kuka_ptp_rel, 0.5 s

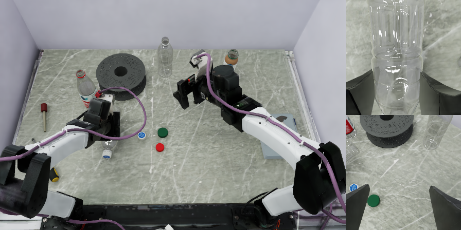R joints 30 83 59 3 -10 -3, 373 -55 220, 71 62 -34, 65 -76 -1, 87. L joints -19 81 39 -13 -7 -15, 300 216 35, 58 -7 -81, -4 -100 5, 53. Camera -176 13 948, 52 -3 -86, -2 -100 2

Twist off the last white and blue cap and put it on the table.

R: PTP_REL {A1 4.53, A2 -5.76, A3 -1.20, A4 -8.72, A5 6.61, A6 1.37}
R: GRIP(88.0)
L: PTP_REL {A1 -3.20, A2 4.66, A3 16.60, A4 -17.93, A5 1.29, A6 -10.31}
L: GRIP(40.2)
